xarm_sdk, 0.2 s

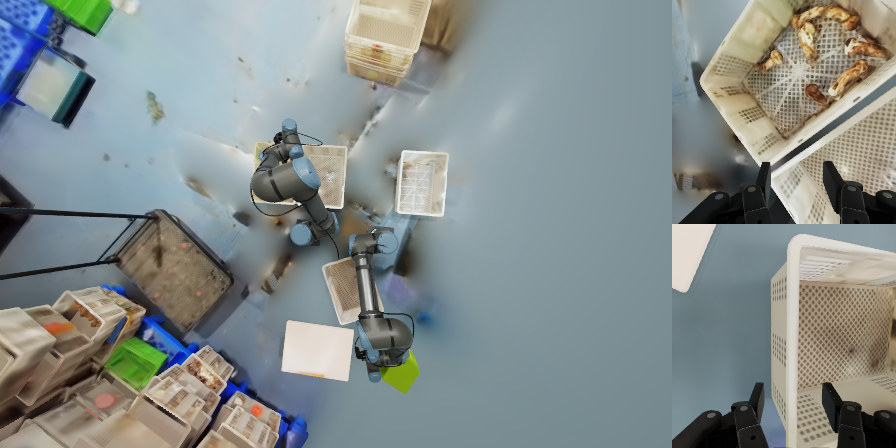R -681 -212 251, 35 15 -92, 85 37 38, 56. L 449 403 408, -31 26 -91, 70 -59 -40, 50. Camera 85 6 1641, -1 4 -100, 9 -100 -4
right.set_servo_cartesian([-681.1, -211.9, 250.8, 157.5, 0.2, 113.2])
right.set_gripper_position(547)
left.set_servo_cartesian([448.8, 402.8, 407.9, -156.1, -0.1, 49.5])
left.set_gripper_position(488)

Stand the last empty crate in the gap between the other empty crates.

right.set_servo_cartesian([-680.3, -211.8, 248.8, 157.4, 0.3, 113.2])
right.set_gripper_position(542)
left.set_servo_cartesian([448.8, 402.6, 407.7, -156.1, -0.1, 49.5])
left.set_gripper_position(481)
